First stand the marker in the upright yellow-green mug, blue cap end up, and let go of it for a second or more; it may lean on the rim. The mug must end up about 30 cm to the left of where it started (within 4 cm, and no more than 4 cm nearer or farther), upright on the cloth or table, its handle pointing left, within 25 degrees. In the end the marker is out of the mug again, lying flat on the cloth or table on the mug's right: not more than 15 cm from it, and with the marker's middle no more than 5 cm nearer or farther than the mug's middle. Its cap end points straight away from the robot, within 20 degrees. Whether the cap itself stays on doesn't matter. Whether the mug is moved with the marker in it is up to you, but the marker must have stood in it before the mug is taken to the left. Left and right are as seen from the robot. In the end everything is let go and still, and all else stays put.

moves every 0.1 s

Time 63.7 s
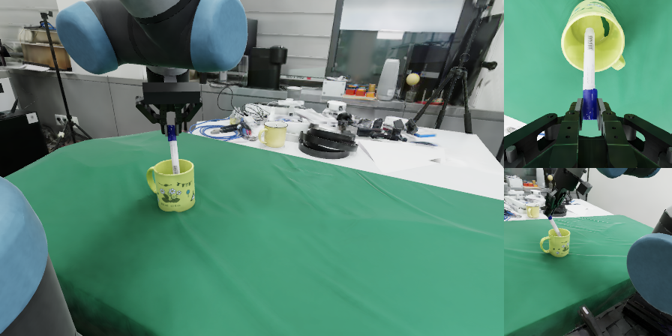C525 R457548398486589544405500469016

R505487508494518498490
R505487508494517499490
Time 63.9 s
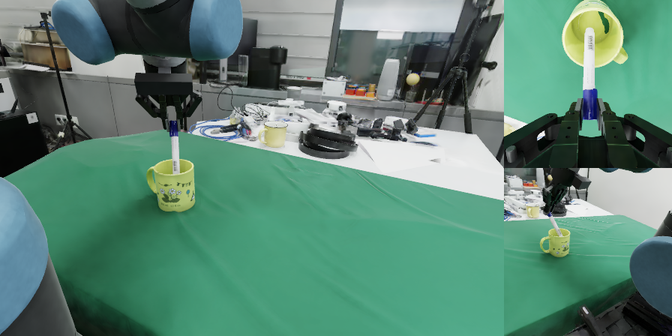C525 R458546399492590542402500481016

R503488509491513499490
R501488510488508499490
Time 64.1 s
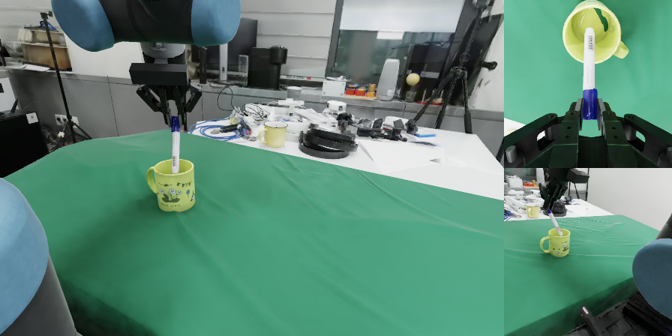C525 R459544401496593538401500489016

R500491508489503499490
R500491508489503499490
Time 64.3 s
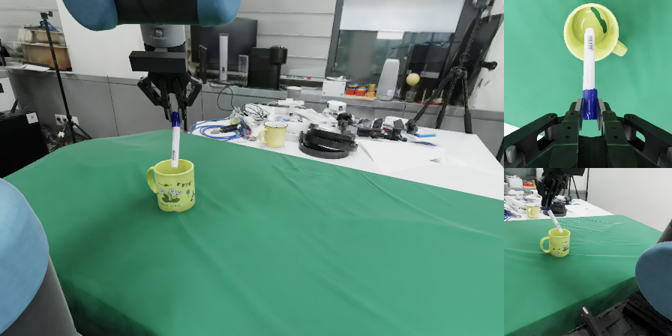C525 R459542402497595532400500491016

R500491509488504499490
R500491509489503499490
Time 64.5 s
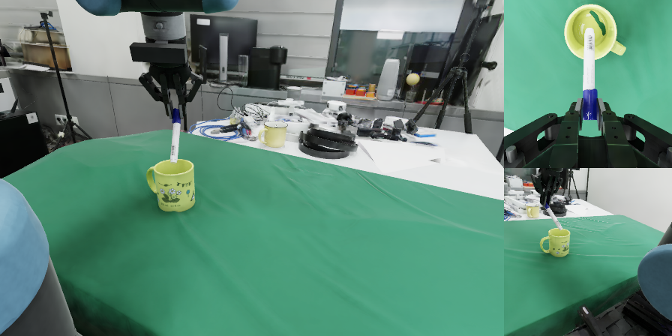C525 R459540404499597524400500494016

R500496504494501500490
hold
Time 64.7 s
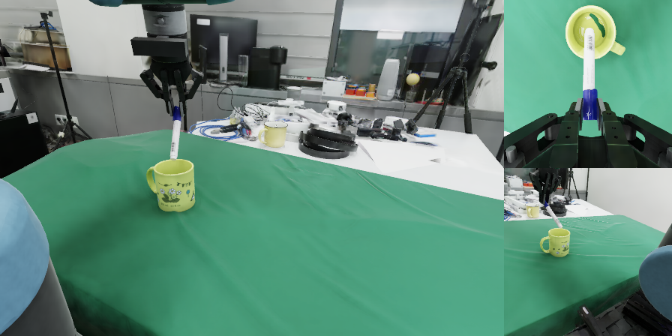C525 R459540405499598521400500494016

hold
hold
hold
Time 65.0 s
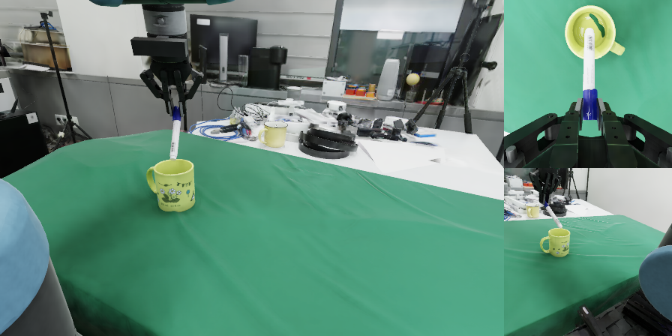C525 R459540405499598521400500494016

hold
hold
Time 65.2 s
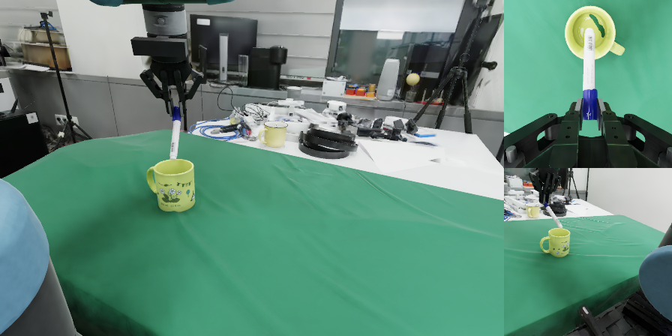C525 R459540404498598521400500494016

R502502499498501500490
R510507497494504501490
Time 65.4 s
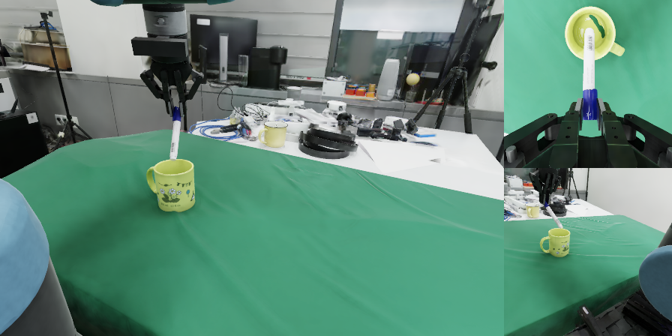C525 R459540404498598519400499495016

R521514494487509503490
R531519490481513504490
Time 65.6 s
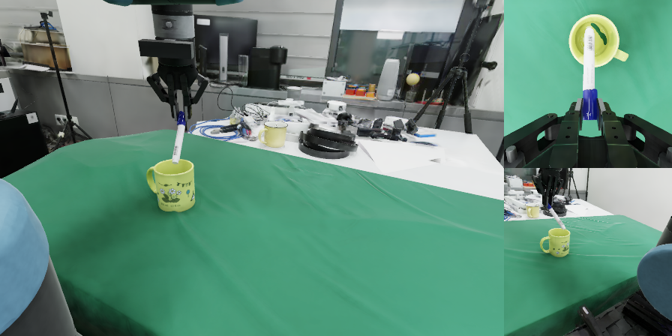C525 R463543403497599510400497501016

R537521486476516505490
R541521481473518505490
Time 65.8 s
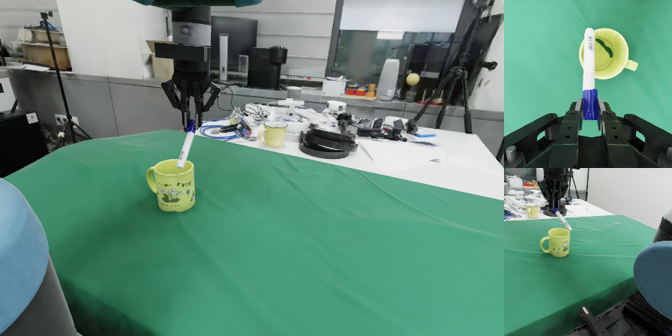C525 R468546401496600499400496508016

R542518477472519505490
R540514474472518505490
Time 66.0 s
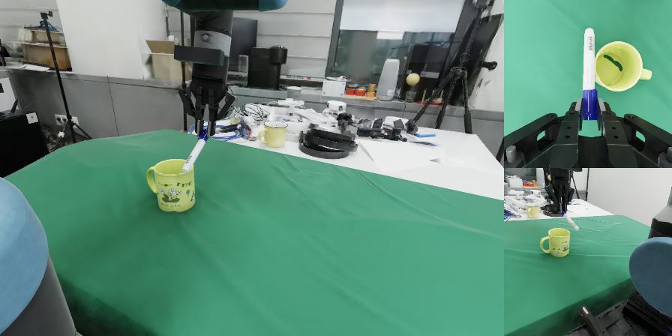C525 R476550397491598482402495521016

R535510474474515505490
R530506477477513505490
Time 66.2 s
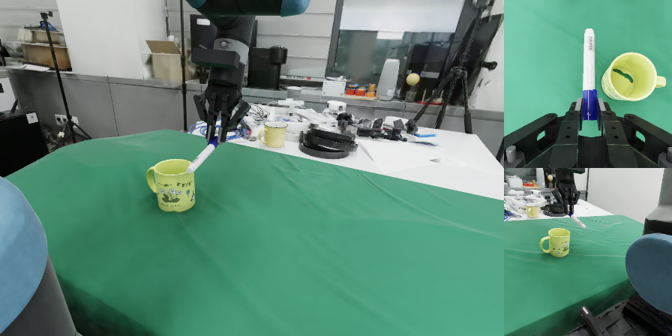C525 R483552391484592463406497534016

R523503481482510503490
R515501488489507502490
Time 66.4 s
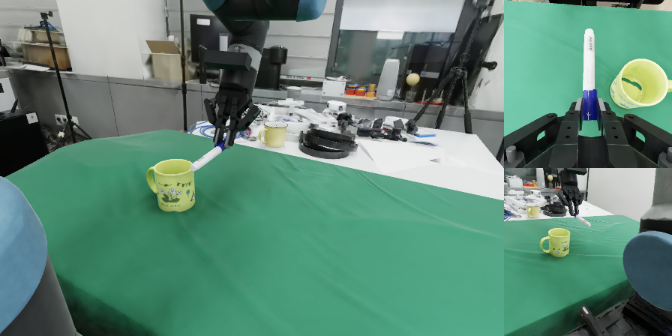C525 R487552389480587456408499538016

R508501494495503501490
R503500499
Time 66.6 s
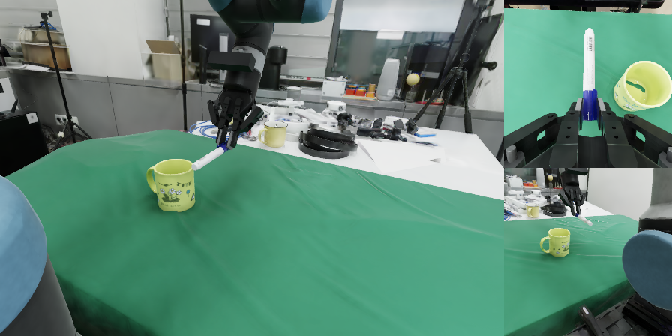C525 R488552387479585452409500541016

hold
hold
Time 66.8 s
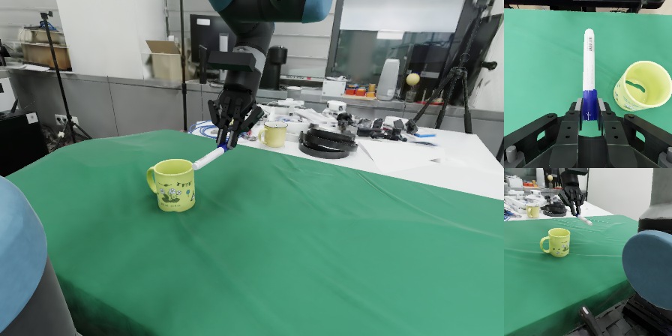C525 R488552387479585452409500541016

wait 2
R502519501
R503561503
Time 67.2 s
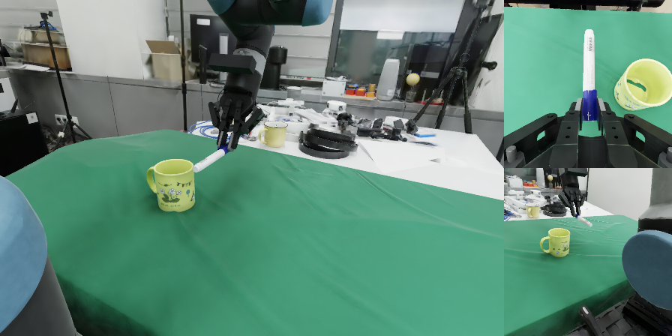C525 R489556388479585453409500541016

R501597500499500500490
R498590496
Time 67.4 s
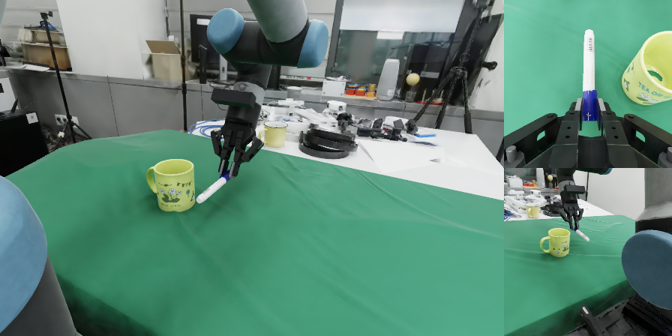C525 R489574388479585452409500541016

R498548495
R498513498
